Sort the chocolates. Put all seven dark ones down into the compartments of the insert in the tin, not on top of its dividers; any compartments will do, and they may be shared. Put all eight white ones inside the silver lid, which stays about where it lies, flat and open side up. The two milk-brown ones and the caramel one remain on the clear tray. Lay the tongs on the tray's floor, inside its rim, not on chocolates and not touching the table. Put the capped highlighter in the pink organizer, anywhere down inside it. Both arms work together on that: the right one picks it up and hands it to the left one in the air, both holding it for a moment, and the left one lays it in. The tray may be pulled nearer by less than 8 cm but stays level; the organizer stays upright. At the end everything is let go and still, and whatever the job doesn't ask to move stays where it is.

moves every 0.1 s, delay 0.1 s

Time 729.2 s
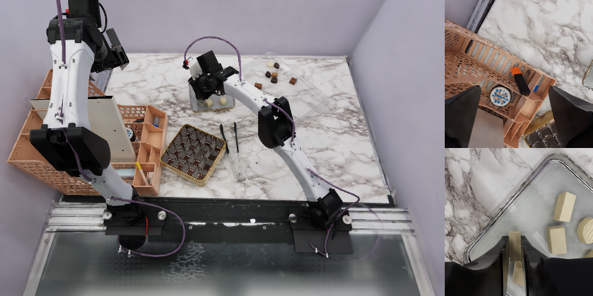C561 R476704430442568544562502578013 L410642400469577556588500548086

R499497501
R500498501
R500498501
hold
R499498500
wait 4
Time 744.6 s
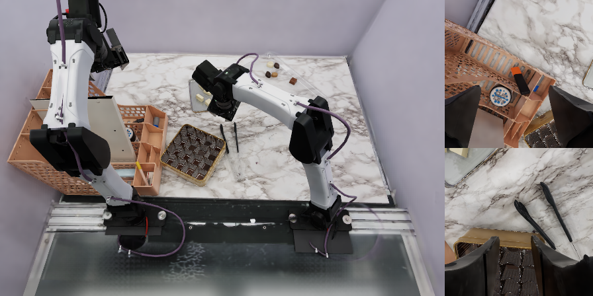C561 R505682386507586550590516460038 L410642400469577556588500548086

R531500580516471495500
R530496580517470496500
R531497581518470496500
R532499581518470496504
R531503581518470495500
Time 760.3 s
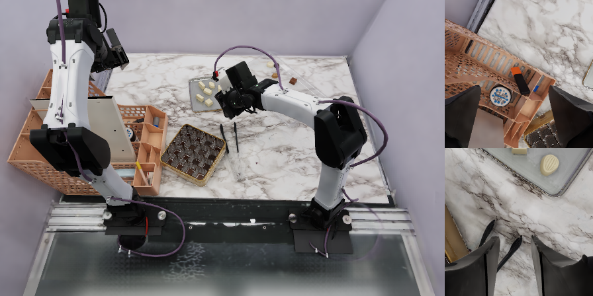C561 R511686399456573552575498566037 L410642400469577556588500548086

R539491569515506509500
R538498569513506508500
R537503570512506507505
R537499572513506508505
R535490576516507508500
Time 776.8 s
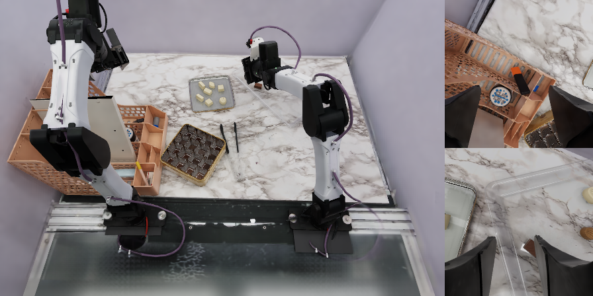C561 R534692450468550580592496539046 L410642400469577556588500548086

R539496566510515509500
R535498558509514508500
R532498553508513507500
R526496545507511507500
R524496538506510506500
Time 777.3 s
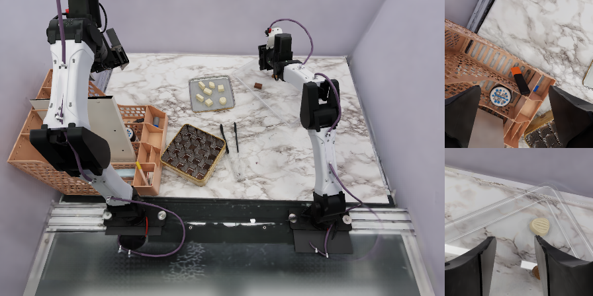C561 R551694473479540589597499523046 L410642400469577556588500548086

R518498526503509505500
R514500519501508504500
R507501510500506503500
R503501505499504503500
R500501502499503502500
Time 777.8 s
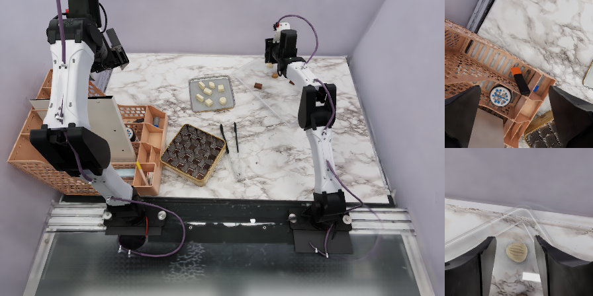C561 R558694482484534593599501517046 L410642400469577556588500548086

R500500502499503502500
R500499502500503502500
R499499502500503502500
R500499502500503502500
hold
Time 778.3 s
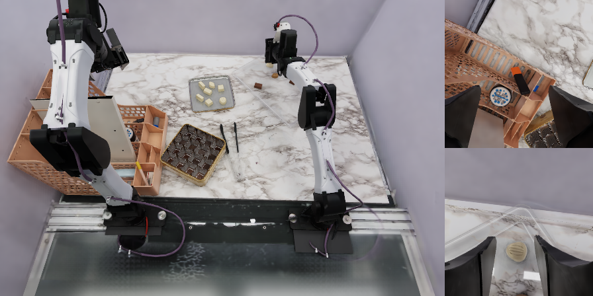C561 R558694482485535593599502515046 L410642400469577556588500548086

hold
hold
hold
hold
hold
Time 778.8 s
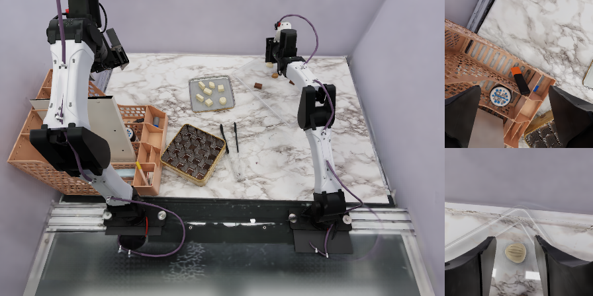C561 R559694482487535593599503513046 L410642400469577556588500548086

R498513499498499500500
R497526498496499499500
R497534498494499499500
R498537497494499499500
R498529497495499499500
R498518497497499500500
R498507499
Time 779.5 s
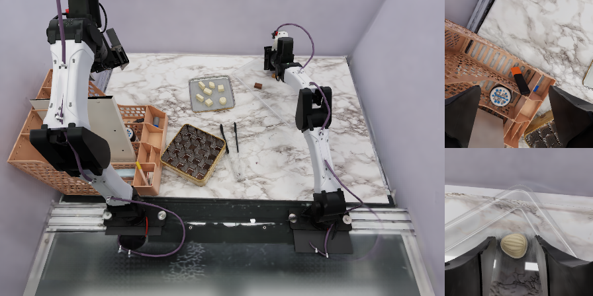C561 R559705481487541590599503513046 L410642400469577556588500548086

R498502499
R498501499
R498501499
R498501499
R498501499
R498501499
R498501499
R498501499
R498501499
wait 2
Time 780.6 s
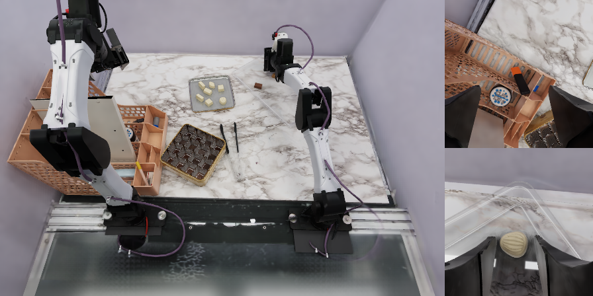C561 R559707481487541590599503513046 L410642400469577556588500548086

hold
hold
hold
R499500499499500499460
R499500499499500499460
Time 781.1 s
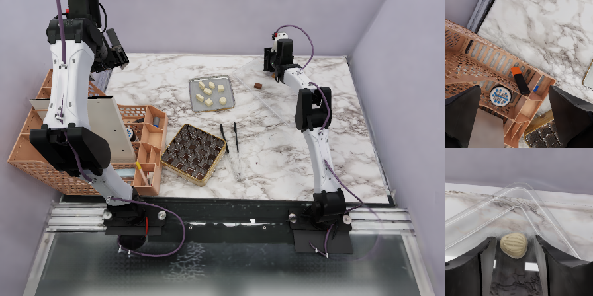C561 R559707481487541590599503513040 L410642400469577556588500548086

R499501499499500500466
R500501499499500500469
R499500499499500500469
R500501499499500499469
R500484500502500500490
R501468502504500501490
R498450501507500501490
R496432500510500502490
R484431492511500502490
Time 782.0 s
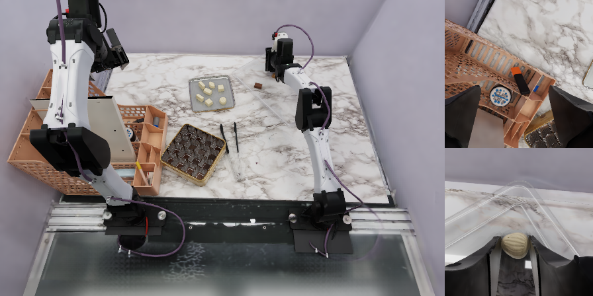C561 R559706480487542590599503513032 L410642400469577556588500548086

R471433484510500503490
R454445473508500503490
R444455468508501503490
R439464462506502502490
R440468460506503503490
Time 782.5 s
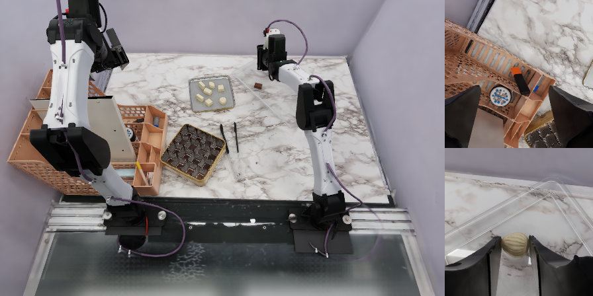C561 R544697469484544588599504516032 L410642400469577556588500548086

R444469461506504503490
R447469462506505504490
R448472463506506504490
R448476463506506504490
R447481462505506504490
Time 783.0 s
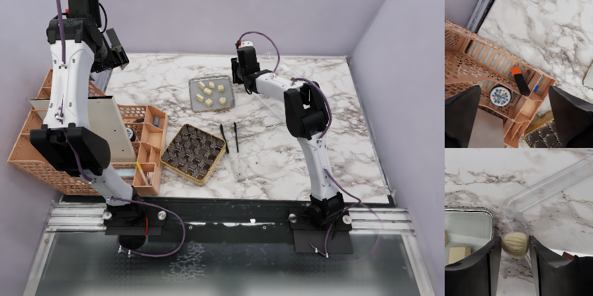C561 R518697450482549585598504519032 L410642400469577556588500548086

R448485461504506504490
R462493471503507503490
R477501480501507502490
R496508494500508500490
R507515502500508499490
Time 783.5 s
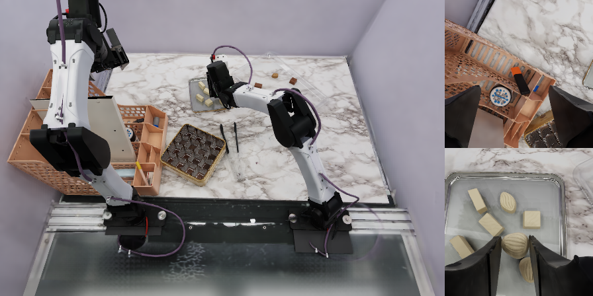C561 R496699434480550584598505521032 L410642400469577556588500548086

R512518507500507498490
R511521507500506497490
R510518507500505498490
R509513507501505498490
R508507507501504499490
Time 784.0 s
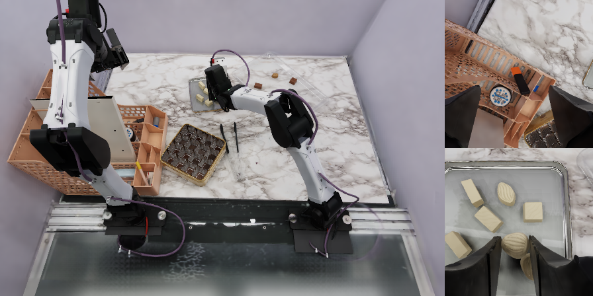C561 R497703433483552584598504518032 L410642400469577556588500548086

R508504508502504499490
R508504508502504499490
R508504508502504500490
R507504507502504500490
R505502506502503500490
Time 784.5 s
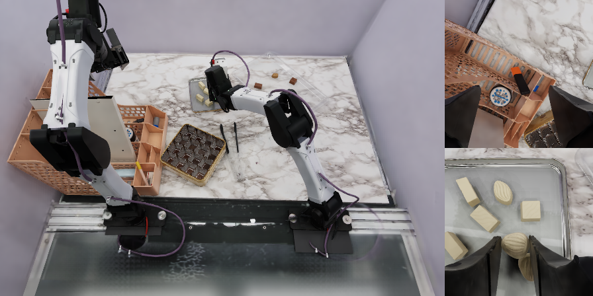C561 R498704433485552584599503516032 L410642400469577556588500548086

R502499505
R499496503
R497496502
R497497501
R498497500
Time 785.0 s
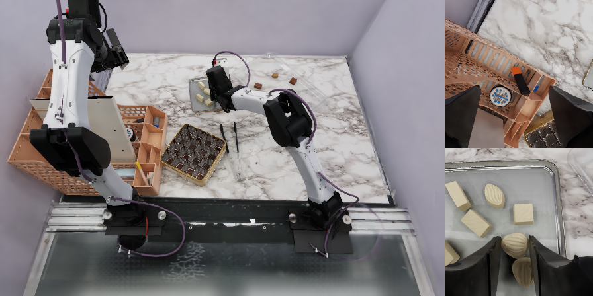C561 R500705434487551585599502514032 L410642400469577556588500548086

hold
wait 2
R499499500500500500514
R499499500500500500514
R500499500500500500513
hold
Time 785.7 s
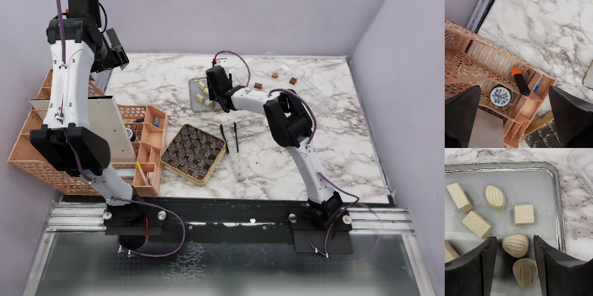C561 R499705435487551585599503514044 L410642400469577556588500548086

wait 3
R499482501502500502500
R498465501505500504500
R499448497507499506500
R499431492509499508500
R503431479508499509500
R505439468507499509500
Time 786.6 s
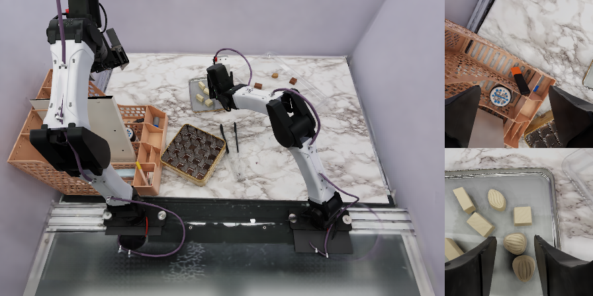C561 R500698434486548586599504514045 L410642400469577556588500548086

R506458456504499507500
R505473450502499505500
R504481446500499504506
R506481446500499505506
R509480445501499505506
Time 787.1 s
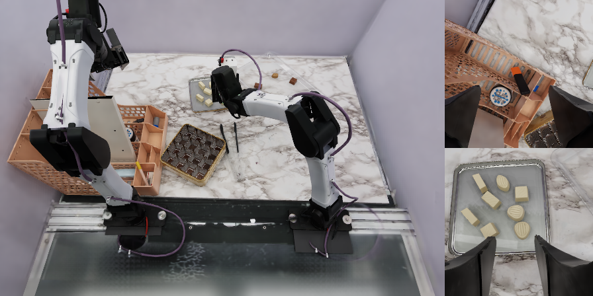C561 R503688417483546587599508515048 L410642400469577556588500548086

R510480445502500506500
R511484442502500506500
R510490440501500506500
R512498436500500506500
R514503434500501506500
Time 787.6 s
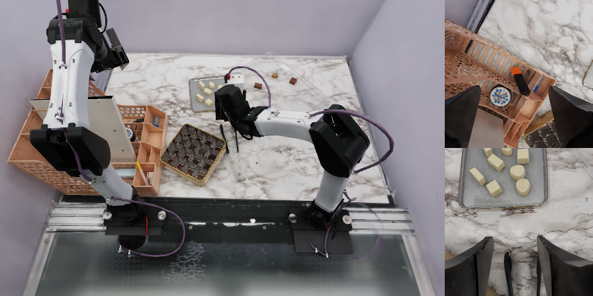C561 R507685395479547586598512517052 L410642400469577556588500548086

R515508432500501506500
R516511432499501505500
R514510444500502505500
R513508456500503505500
R511506471500503503500
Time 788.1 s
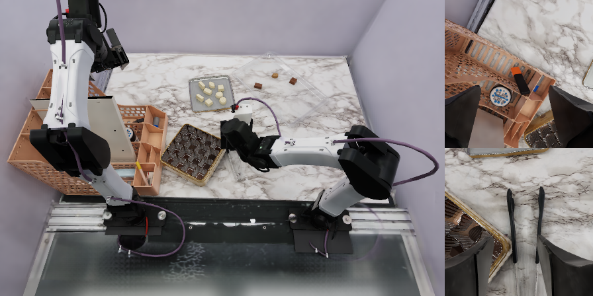C561 R511689369475547584597517520052 L410642400469577556588500548086

R511506479500503502500
R508503488
R508503492
R507502495
R507502496
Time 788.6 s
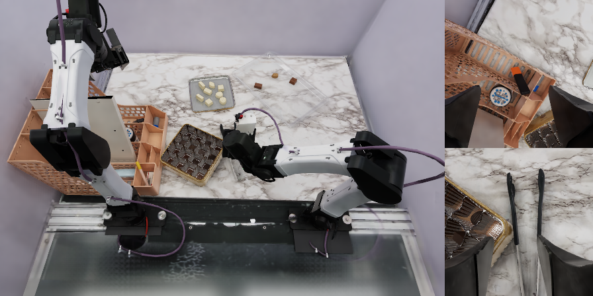C561 R512690363475546585596520518052 L410642400469577556588500548086

R506502495
R506502495
R505502496
R504502497
R503503499
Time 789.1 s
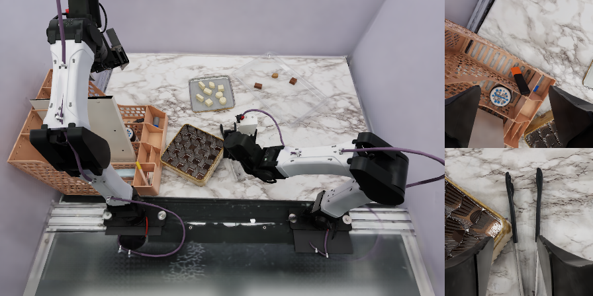C561 R512690362475546585596520517052 L410642400469577556588500548086

R502503499
R502503499
R501502499
hold
hold
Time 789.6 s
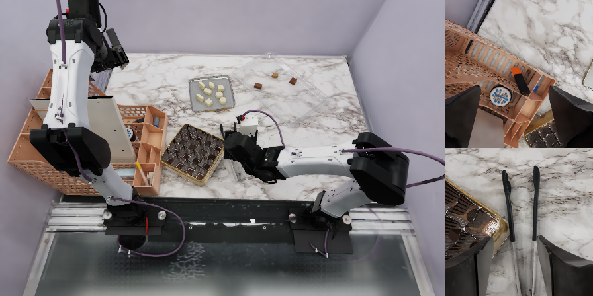C561 R513691362476546585597519517052 L410642400469577556588500548086

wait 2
R499507499498500498500
R500515497495500495500
R500518497494500494500
R499519497494500494500
R496511498496499496500
R493503500
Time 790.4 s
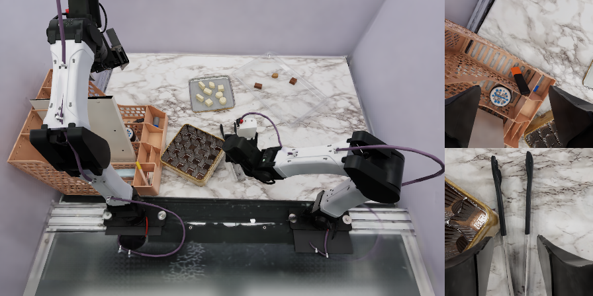C561 R516696361480552583598513515052 L410642400469577556588500548086

R491498501
R490497501
R490497502
R490497502
R491507502498499499500
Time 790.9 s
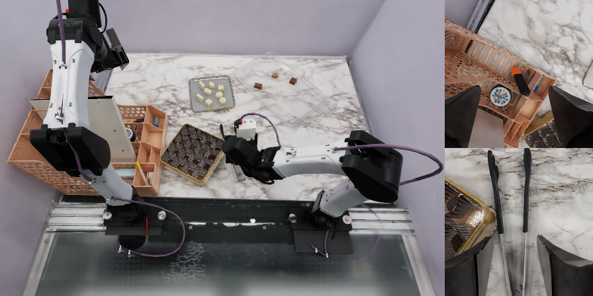C561 R515696361481553583598512515052 L410642400469577556588500548086

R494518500496499496500
R497527499495499493500
R498530498495499492500
R498524499496500493500
R498519500497500495500
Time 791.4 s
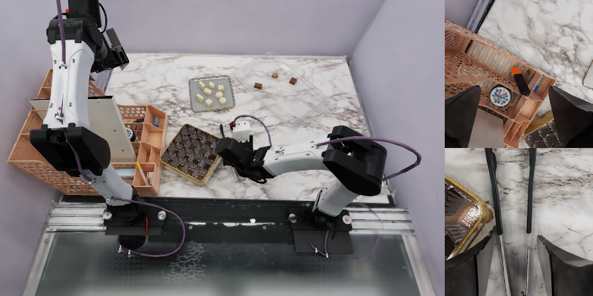C561 R514704361484558580599505515052 L410642400469577556588500548086

R498510500498500498500
R499505499
hold
hold
hold
R499500500500499500466
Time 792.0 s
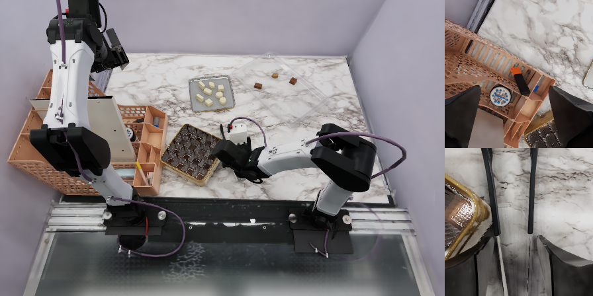C561 R514707361487560579599502515052 L410642400469577556588500548086

R499500500500499500466
R499500500500499500475
hold
hold
hold
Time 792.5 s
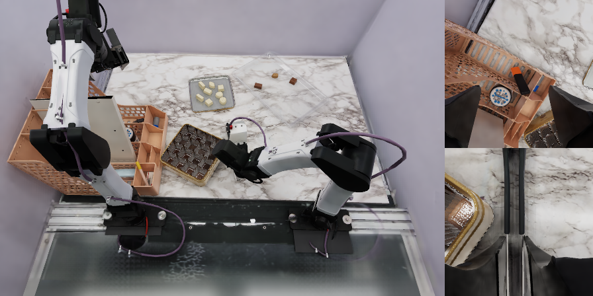C561 R514707361486560579599502515020 L410642400469577556588500548086

hold
R499486500502500505500
R499472501504500509500
R500457501506500514500
R502445502508500517500
R511448512508499514500
R517456523507497511500
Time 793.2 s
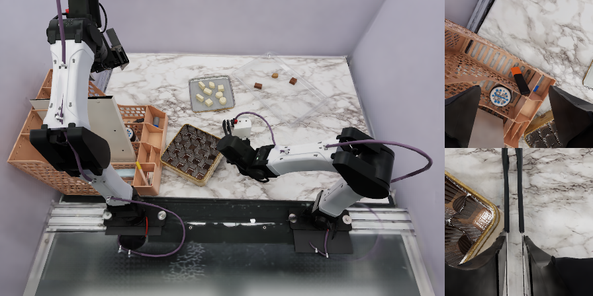C561 R512696361478553582597515517019 L410642400469577556588500548086

R525475537505493503500
R531489548504491498500
R530497550503487495500
R526498549504484494500
R523498550504481494500
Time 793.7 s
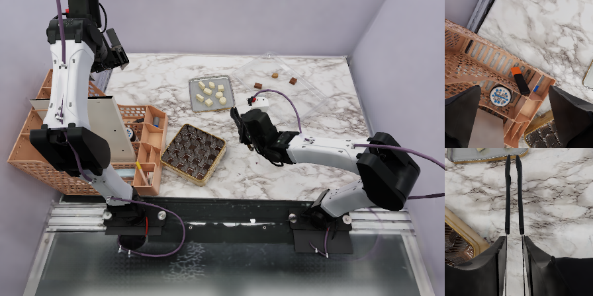C561 R523688377473550582596519520019 L410642400469577556588500548086

R521497553504480494500
R520494560505479495500
R519486566508478496500
R518485565509477497500
R518487562509477496500
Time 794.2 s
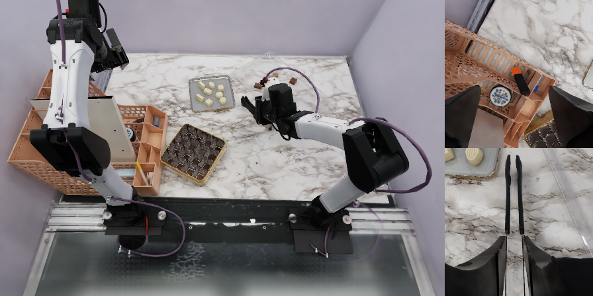C561 R538691398465555576593512534019 L410642400469577556588500548086

R517490557508478496500
R517493553507479495500
R518497549505481495500
R521500547504483495500
R523501545504485494500
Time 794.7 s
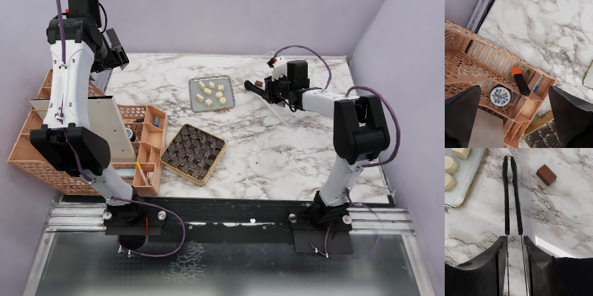C561 R546691421452553570585507553019 L410642400469577556588500548086

R526502545504486494500
R527502543504488494500
R530503542504489493500
R529507537502490493500
R524510531500490494500
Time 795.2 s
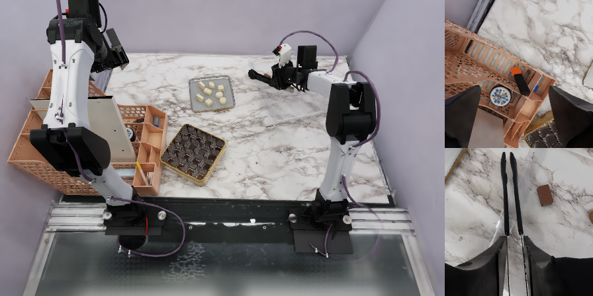C561 R555692440446553565577500564019 L410642400469577556588500548086

R516519519497491496500
R510527509495493498500
R507531500493495499500
R505530497493497499500
R505522498495498500500
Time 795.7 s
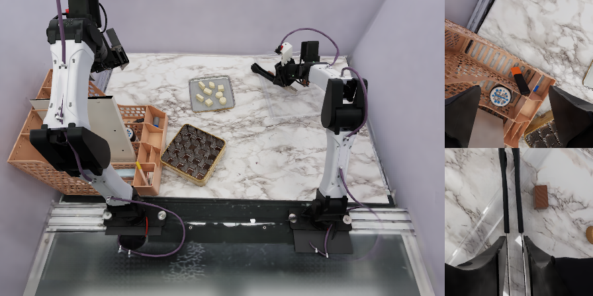C561 R559700447443558559572500570019 L410642400469577556588500548086

R504515499497499500500
R504507500
R504507499
R504506499
R504507499
R504507499
R504507499
R504506498
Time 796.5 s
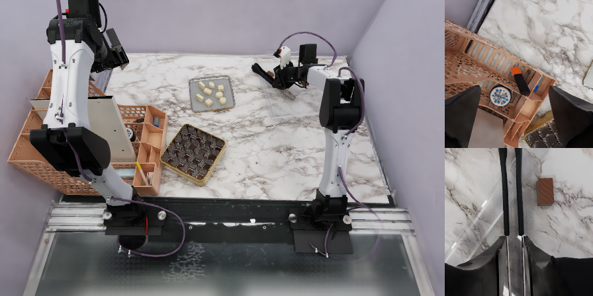C561 R559704448443559557571501570019 L410642400469577556588500548086

R504506498
R504505498
R504505498
R503505497
R503505497
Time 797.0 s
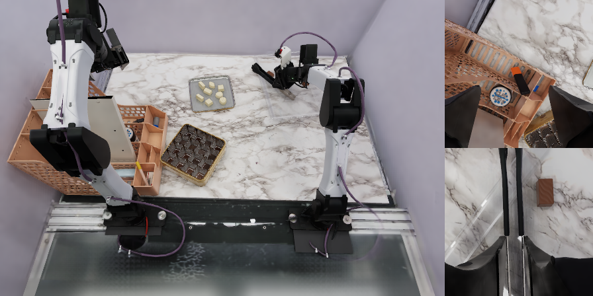C561 R559704448442558556570502571019 L410642400469577556588500548086

R503505497
R503505497
R503504497
R503504497
R502504497
R502504497
R502504497
R501504497
R501503498
R500503498
R499502498
R499502498
R499502498
R499502499
R499502499
R499502499
R499502499
R499502499
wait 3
R499501499500500501539
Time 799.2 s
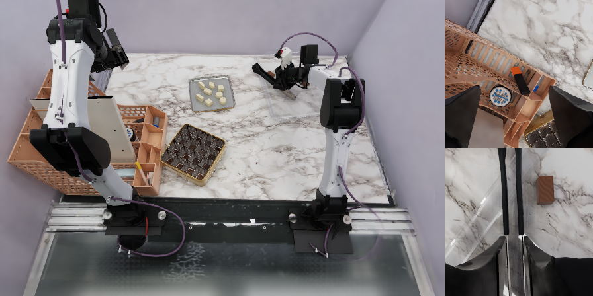C561 R560705447442559556571502571019 L410642400469577556588500548086

R499501499500500501539
R499498501501500501529
R498491506503499501500
R498491506503500501500
R499492506503500500500
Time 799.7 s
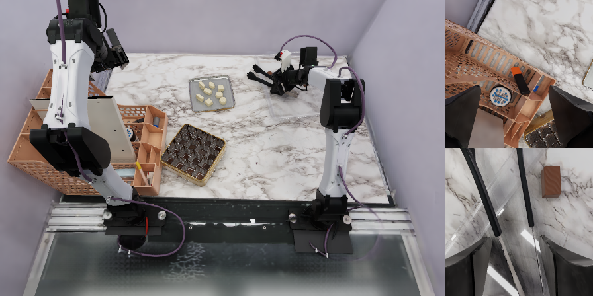C561 R560708445442561554571504571058 L410642400469577556588500548086

R499492506503500500500
R499478506505500500500
R499465506508500501500
R499451505510500501500
R499438505513500501500
R500425499515500501500
R500416492516499501500
R502423481513499502509
R503434473511499502509
